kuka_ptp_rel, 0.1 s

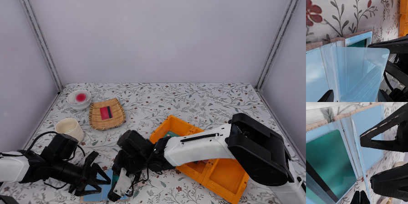R joints 69 130 89 -4 -8 -98, 191 152 40, 13 70 -70, 12 69 71, 0. L joints -32 71 17 -4 40 -51, 140 184 41, 0 -76 -65, 10 -64 76, 56. Camera -165 -3 668, 76 3 -65, 3 -100 -2

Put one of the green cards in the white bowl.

R: PTP_REL {A1 0.01, A2 0.01, A3 0.07, A4 -0.11, A5 -0.10, A6 -0.07}
L: PTP_REL {A1 2.15, A2 -1.04, A3 0.20, A4 -3.26, A5 1.00, A6 2.51}
L: GRIP(51.5)
